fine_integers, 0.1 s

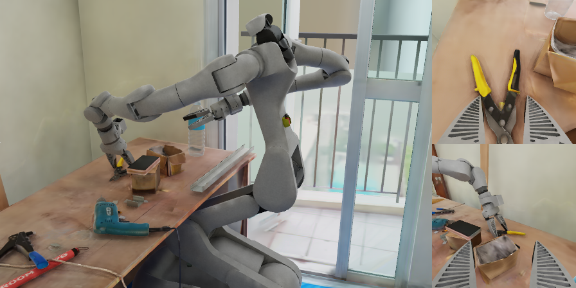R 203 -234 192, 81 48 -34, 52 -86 0, 119. L 431 -80 22, -3 -47 -88, -100 7 0, 86. Base. Camera -544 1681 845, 29 -89 -34, -95 -31 0
20290,-23371,19172,-22623,-6260,-15848,11868,43084,-7955,2176,18760,-20073,4690,8641,0,0,0

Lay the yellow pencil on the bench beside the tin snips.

20289,-23351,19164,-22615,-6267,-15843,11968,43093,-7912,2165,18778,-20067,4684,8773,-21,13,2
